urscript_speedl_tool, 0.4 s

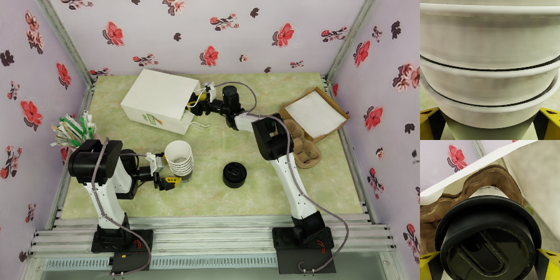R -78 890 721, -93 13 35, 37 42 83, 74. L -125 896 405, 97 12 20, 20 -3 -98, 73. Camera 965, 0 86 51, 100 0 0

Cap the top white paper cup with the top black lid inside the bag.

speedl(in_tool([-0.001, -0.001, 0.000, 0.00, 0.01, 0.00]), a=5) # right
rq_move(64) # right
speedl(in_tool([0.000, 0.000, 0.000, 0.00, 0.00, 0.00]), a=5) # left
rq_move(62) # left
